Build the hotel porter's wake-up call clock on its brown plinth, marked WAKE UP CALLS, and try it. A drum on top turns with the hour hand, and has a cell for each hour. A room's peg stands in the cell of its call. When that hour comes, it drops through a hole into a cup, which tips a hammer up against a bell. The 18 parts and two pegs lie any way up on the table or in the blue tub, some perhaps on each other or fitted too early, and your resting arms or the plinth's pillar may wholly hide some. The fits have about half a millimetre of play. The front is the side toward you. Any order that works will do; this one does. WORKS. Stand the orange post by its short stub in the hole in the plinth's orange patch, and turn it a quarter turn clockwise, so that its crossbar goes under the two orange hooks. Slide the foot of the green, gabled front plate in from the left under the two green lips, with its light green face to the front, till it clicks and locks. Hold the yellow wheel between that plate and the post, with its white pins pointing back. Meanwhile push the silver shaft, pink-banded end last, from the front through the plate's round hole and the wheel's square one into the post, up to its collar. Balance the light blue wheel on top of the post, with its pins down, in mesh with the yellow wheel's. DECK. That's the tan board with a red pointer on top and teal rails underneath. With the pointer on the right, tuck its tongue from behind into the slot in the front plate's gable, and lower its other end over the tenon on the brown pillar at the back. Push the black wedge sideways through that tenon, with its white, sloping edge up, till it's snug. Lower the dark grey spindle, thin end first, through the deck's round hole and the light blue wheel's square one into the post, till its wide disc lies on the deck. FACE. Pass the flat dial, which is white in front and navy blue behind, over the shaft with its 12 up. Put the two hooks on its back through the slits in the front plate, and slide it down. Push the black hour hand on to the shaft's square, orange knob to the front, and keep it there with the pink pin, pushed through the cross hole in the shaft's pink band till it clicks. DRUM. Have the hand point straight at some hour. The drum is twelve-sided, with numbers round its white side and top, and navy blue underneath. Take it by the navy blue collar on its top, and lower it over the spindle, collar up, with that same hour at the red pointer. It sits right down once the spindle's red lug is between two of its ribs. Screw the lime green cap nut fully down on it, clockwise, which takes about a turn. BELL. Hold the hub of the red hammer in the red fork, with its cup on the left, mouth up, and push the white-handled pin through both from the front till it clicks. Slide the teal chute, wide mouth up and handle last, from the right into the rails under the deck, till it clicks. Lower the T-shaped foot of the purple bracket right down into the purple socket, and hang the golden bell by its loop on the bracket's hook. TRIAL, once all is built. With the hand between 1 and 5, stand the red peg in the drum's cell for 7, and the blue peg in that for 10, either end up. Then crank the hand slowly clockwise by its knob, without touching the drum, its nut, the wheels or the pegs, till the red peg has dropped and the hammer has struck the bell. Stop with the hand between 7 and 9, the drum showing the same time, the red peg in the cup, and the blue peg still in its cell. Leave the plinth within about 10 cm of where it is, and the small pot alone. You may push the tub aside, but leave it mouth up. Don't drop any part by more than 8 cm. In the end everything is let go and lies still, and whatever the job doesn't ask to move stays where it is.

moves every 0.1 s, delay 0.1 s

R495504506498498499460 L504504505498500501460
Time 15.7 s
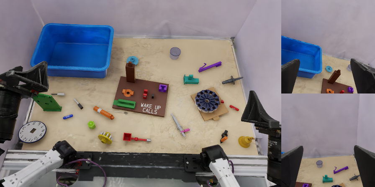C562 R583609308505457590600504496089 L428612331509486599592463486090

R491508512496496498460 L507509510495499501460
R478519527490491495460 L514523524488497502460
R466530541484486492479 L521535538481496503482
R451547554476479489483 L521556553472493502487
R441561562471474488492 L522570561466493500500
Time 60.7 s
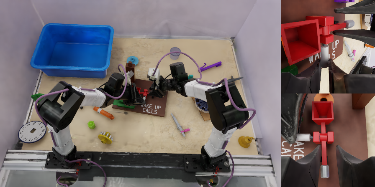C562 R513725374417552518518494598025 L508726360580556521559420487013

R514483494496499499500 L501501501
R515482494496499499500
R515491484492498498500
R511514469484496496500 L501500498
R509528462479496495500 L501500498
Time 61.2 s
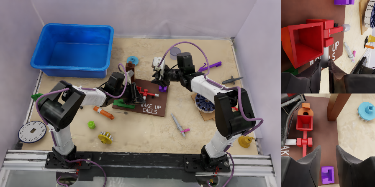C562 R516709383416545529521479595025 L508726361581555521559420486013

R507533463479496495500
R506531464480496496500
R505529466481496497500
R505529467481496497500
R505528467481496497500
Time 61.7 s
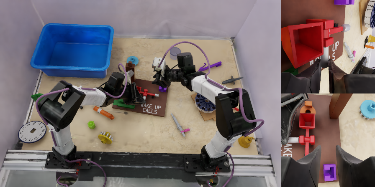C562 R517709382416547528521481596025 L508726361581555521559420486013

R505529466481496497500
R504527467482496497500
R504525471484496497500
R504523475486497497500
R503519480489498497500
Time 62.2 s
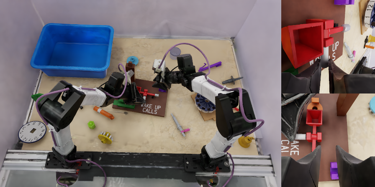C562 R517712378416549523519486597025 L508726361581555521559420486013

R503515486491499498500
R502510492494500498500
R501506497497500499500
R500504500
hold
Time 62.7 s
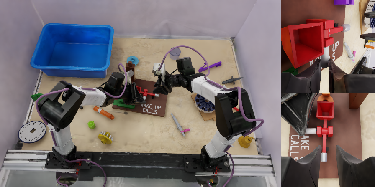C562 R518716373417553516517496598025 L508726361581555521559420486013

hold
R499499502
R500498502
R500498502
R500498502
R499499502
R499498502
R500499502
R500499502
R500499502 L499501501
L498501504500499501490
L499501506
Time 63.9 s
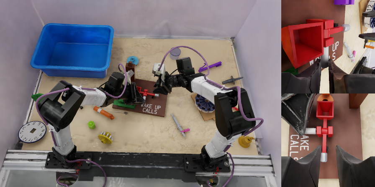C562 R518716373417553516517496598025 L508726361581555521558420486013

L499501508
L499500509
L500500511
L500500510
L500500510
L500500510
L500500510
L500500510
L500500510
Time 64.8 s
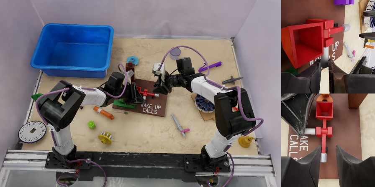C562 R518716373416552517517495598025 L508726361581555521558420486013

L500500510
L500500510
L500500510
L500500510
L500500510
L500500510
L500500510
L500500508
L500500507
L500501505501498502490
L501501503501498502490
L500501508501498502490
L500501513501497502490
L501501514501498502490
L501500516501498502490
L501501515501498502490
L500500513502497502490
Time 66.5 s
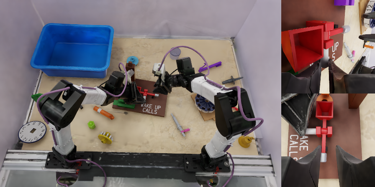C562 R518716373417552517517495598025 L509726362581555520558420487013

L500500513502497502490
L500500513502497502490
L500500513502497502490
L500500513502497502490
L500500513502497502490
L500500513502497502490
L500500513503497502490
L500500513503497502490
L500500513503497502490
L500500513502497502490
L500500513502497502490
L500500508502498501518
L500500502501500500518
L500500502501500500517
L500502497
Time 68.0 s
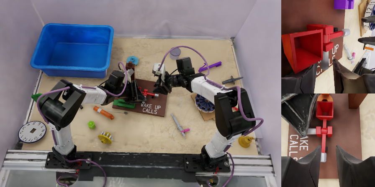C562 R518716373417552517517495598025 L508726363581555522558420486029

L498501495
L496500494499501500500
L494498491
L491497488
L486494482
L483492475497502501500
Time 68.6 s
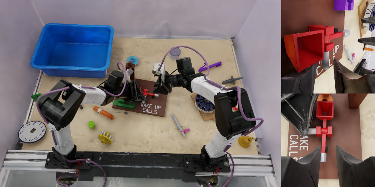C562 R518716373417552517517495598025 L508726364581555523558420486030

L484493468496504501500
L487499461493506502500
L491507459491507503500
L493512461489508503500
L495515463489508503500
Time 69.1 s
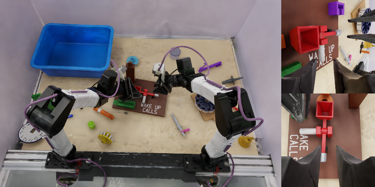C562 R518716373417552517517495598025 L502719364580551532557420483030

L496516465488508504500
L497516464488508504500
L497515465489508503500
L498514465489508503500
L498514467489508503500
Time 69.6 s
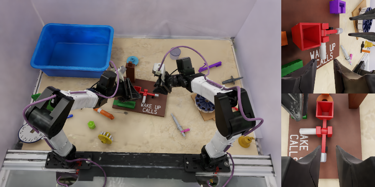C562 R518716373417552517517495598025 L502719364580551532558420484030

L500512473490507502500
L500509480492505502500
L501508485494504501500
L501505490496502501500
L501502496
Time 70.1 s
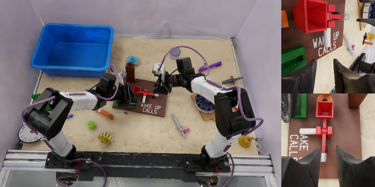C562 R518716373417552517517495598025 L500722357580555523559420487030

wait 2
L500499502
L500499502
L500499502
L500499502
L500499502
L500499502
L500499502
L500499502
L496498501498498502515
L492496499496497503515
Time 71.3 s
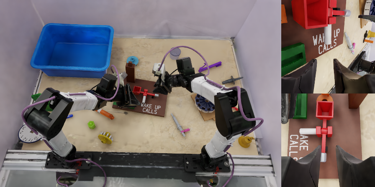C562 R518716373417552517517495598025 L500722356580556521559420488032

L486491498493496505510
L482486499491494506500
L476479498489492508500
L471473501488489509500
L463469500486486510500
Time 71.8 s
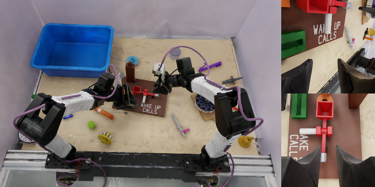C562 R518716373417552517517495598025 L497718353577561519563423494044

L457470496483484512500
L447478492476481515500
L439484489471477518500
L428491487464472521500
L420496484459468523500
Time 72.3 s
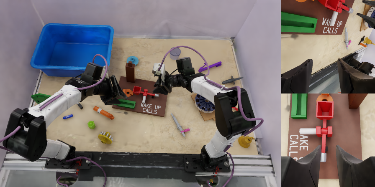C562 R518716373417552517517495598025 L482705354565573522571432519044

L418500483456466523500
L419504483454466522500
L429521490456469519500
L437532496460472516500
L453542501468479512500
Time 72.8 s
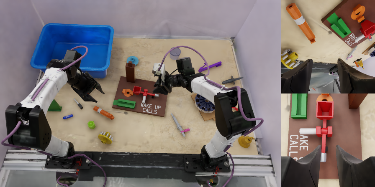C562 R518716373417552517517495598025 L455706358539592508564467569044

L465546505475484509500
L478543504482488506500
L486540504487491505500
L494533500492493503500
L500531493493495502500
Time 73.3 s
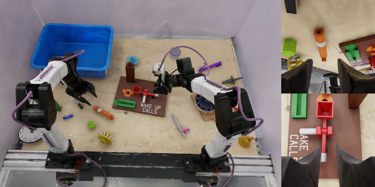C562 R518716373417552517517495598025 L445722362531595492554489583044

L502525486492496502500
L503520486492497502500
L501514489492498502500
L500511490492498502500
L498509491492498502500
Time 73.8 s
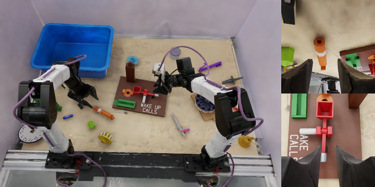C562 R518716373417552517517495598025 L446727361531595492552490585044

L498509490492498502500
L497509490492499502500
L497509489492499502500
L498507490493499502500
L498503491494499501500
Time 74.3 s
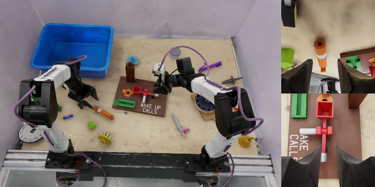C562 R518716373417552517517495598025 L446729360530595490552493585044

L499500493496499501500
L500500494
L500500497
hold
hold
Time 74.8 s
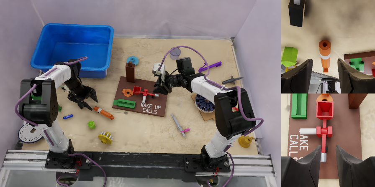C562 R518716373417552517517495598025 L445730358529595486551497586044

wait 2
L503503499
L506506497500500499500
L510513495
L513519496502500498500
L513519500503500498500
L512518503504499498500
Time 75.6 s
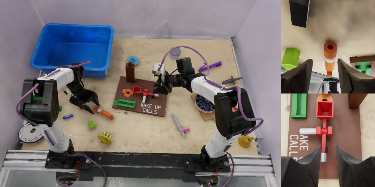C562 R518716373417553517517495598025 L447733355529594483551500586044

L510513507504499498500
L508511506504499498500
L506505508504499498500
L505502509504499498500
L504500508503499498500
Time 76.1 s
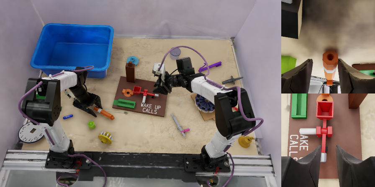C562 R518716373417553517517495598025 L450738353529594483552500586044

L503500507503499498500
L503500507503499498500
L503500507503500498500
L503499505
L503499503
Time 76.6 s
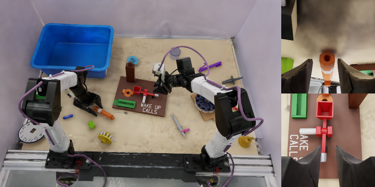C562 R518716373417553517517495598025 L450738354529594485551498586044

L502499502
L501499501
hold
hold
hold
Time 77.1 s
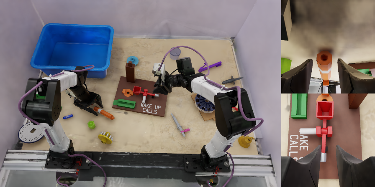C562 R518716373417553517517495598025 L451738355531594486551496586044

hold
L500500500500500500465
L500500500500500500465
L500500500500500500475
L499500500500500500488
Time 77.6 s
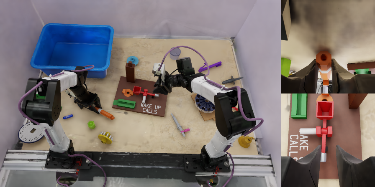C562 R518716373417553517517495598025 L451738355531594486551496586022

L499500500500500500488
L500500500500500500488
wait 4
L499493497498500500490
L499486495497500501490
L499474498500503501490
L499462503504505501490
L501452513515512502490
L504446517523519504490
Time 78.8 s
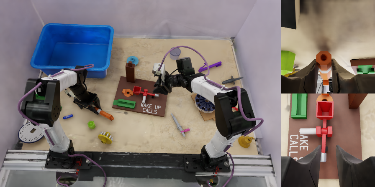C562 R518716373417553517517495598025 L451736353530594482551499586022

L505450516526523505490
L505456516526523506490
L503460517527524507490
L503460518529524508490
L506452524535528509490
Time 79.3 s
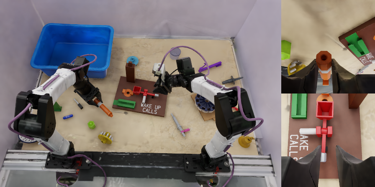C562 R518716373417553517517495598025 L455719356527596502571479567022

L509444529541530510490
L514440538548531510490
L517438543551531510490
L522442549554529510490
L526447553555527510490
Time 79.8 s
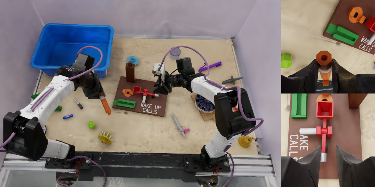C562 R518716373417553517517495598025 L460705359526592528589465529022

L529462553552523509490
L530473551549519509490
L528481547544514507490
L527481544541511504490
L524478539538508502490
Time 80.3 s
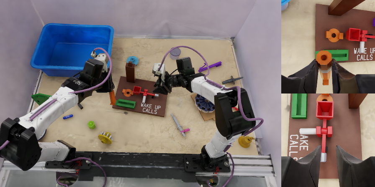C562 R518716373417553517517495598025 L472701368535572560594472479022

L522477535536506501490
L520476530534505500490
L519475526533504499490
L517473522531503499490
L516471520531502498490
